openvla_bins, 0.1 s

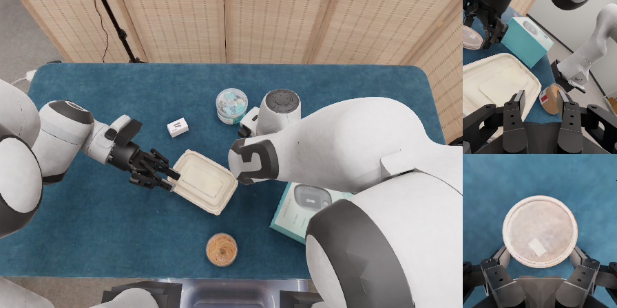R 107 13 891, 1 38 93, 66 -70 28, 76. L -155 66 739, 85 50 16, -12 48 -87, 41. Camera 845, 0 -36 -93

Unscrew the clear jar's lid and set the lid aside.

128 127 124 127 128 128 255 124 108 134 103 114 135 125
